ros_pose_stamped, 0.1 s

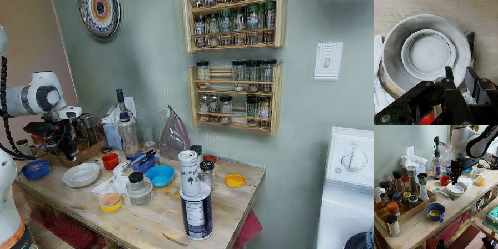R 336 274 112, 2 1 -100, -3 100 1, 22. Camera -70 -600 526, 77 53 -36, 54 -84 -9
pose: {position: {x: 0.3358, y: 0.2742, z: 0.1125}, orientation: {x: -0.013, y: 1.000, z: 0.003, w: 0.012}}
gripper: {position: 0.0222}

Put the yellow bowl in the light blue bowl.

pose: {position: {x: 0.3163, y: 0.3194, z: 0.1146}, orientation: {x: -0.007, y: 1.000, z: 0.001, w: 0.001}}
gripper: {position: 0.0224}
